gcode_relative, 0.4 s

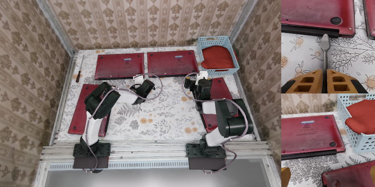R 393 -294 110, 93 -8 -36, -8 -100 1, 93. L 403 56 26, 79 13 -60, 17 -99 0, 5. Camera -181 -14 976, 49 5 -87, 1 -100 -5

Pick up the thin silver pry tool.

T2 G91 G1 X-0.1 Y0.1 Z-0.7 A0.2 B0.0 C0.2 S0.0
